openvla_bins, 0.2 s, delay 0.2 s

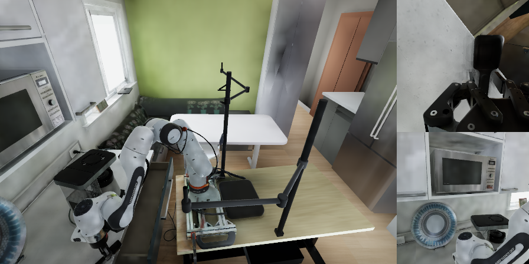R -437 581 898, 1 86 51, 75 33 -57, 41. Camera 976, 0 -87 -50

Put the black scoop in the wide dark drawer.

128 128 128 127 128 128 0
